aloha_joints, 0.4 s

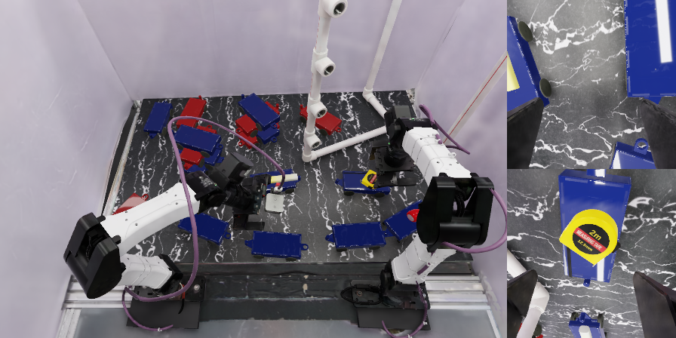R joints -1 96 75 -60 9 89, 337 -302 116, 15 -17 -97, -99 -1 -15, 91. L joints -44 74 52 -34 24 50, 196 55 137, 9 -65 -75, -97 12 -21, 92. Camera -175 15 939, 53 6 -84, 4 -100 -5
[-0.766, 1.288, 0.913, -0.596, 0.421, 0.873, 1.00, -0.017, 1.671, 1.305, -1.051, 0.161, 1.553, 0.99]

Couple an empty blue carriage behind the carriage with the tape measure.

[-0.311, 1.126, 0.845, -1.075, 0.512, 1.594, 1.00, -0.013, 1.732, 1.293, -0.995, 0.168, 1.618, 1.00]
